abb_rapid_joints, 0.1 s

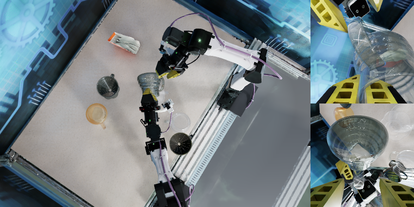R joints 13 89 93 -70 -42 61, 303 -120 280, 14 72 -68, -58 -50 -65, 48. L joints -43 93 42 55 7 72, 330 -36 250, 63 -77 6, -19 -22 -96, 6. Camera 191 149 1394, 7 -14 -99, -84 -54 1
T_ROB_R: MoveAbsJ [13.0,89.4,93.0,-69.9,-41.8,61.3], vmax, fine, tool0;
T_ROB_R: g_MoveTo 47.6;
T_ROB_L: MoveAbsJ [-43.0,92.9,41.9,54.6,7.3,72.3], vmax, fine, tool0;
T_ROB_L: g_MoveTo 5.7;

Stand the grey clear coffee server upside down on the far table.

T_ROB_R: MoveAbsJ [14.8,87.5,89.8,-64.2,-40.7,64.1], vmax, fine, tool0;
T_ROB_R: g_MoveTo 48.4;
T_ROB_L: MoveAbsJ [-43.4,92.7,41.8,54.0,6.5,72.2], vmax, fine, tool0;
T_ROB_L: g_MoveTo 0.0;
